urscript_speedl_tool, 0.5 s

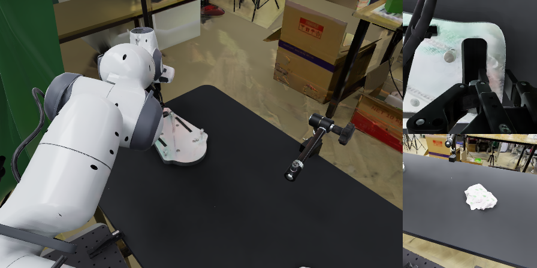R -180 772 933, 1 100 1, -62 0 79, 22. Camera 817, 0 68 73, 100 0 0

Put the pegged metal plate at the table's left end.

speedl(in_tool([0.000, 0.000, 0.015, 0.00, 0.00, 0.00]), a=5)
rq_move(255)
